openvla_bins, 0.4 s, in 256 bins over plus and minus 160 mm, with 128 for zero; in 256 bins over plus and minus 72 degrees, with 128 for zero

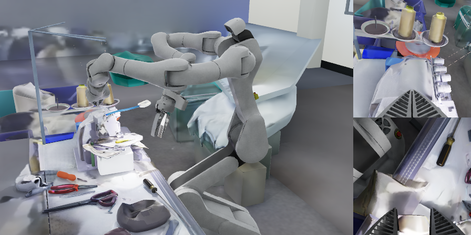R -93 77 1822, -33 94 6, -50 -12 -86, 49. L -373 -67 1798, -20 34 92, 91 -28 30, 0. Base. Camera 871, 0 -94 -34

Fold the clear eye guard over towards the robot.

128 128 128 128 128 128 107 135 145 138 127 129 127 0 128 128 128
